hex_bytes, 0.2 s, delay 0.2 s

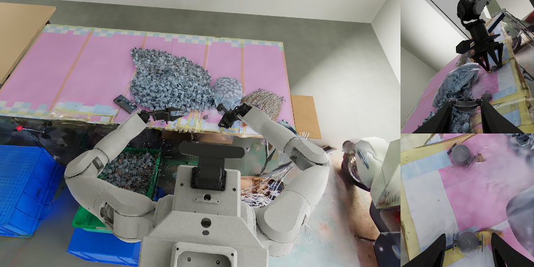R 158 1205 848, -51 83 23, 48 6 87, 50. L -79 1081 820, 98 6 18, 8 71 -70, 31. Camera 1214, 2 84 54, 100 -2 0

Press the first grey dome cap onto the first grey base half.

8098037FD80B803805FFF800800800800800800FFF
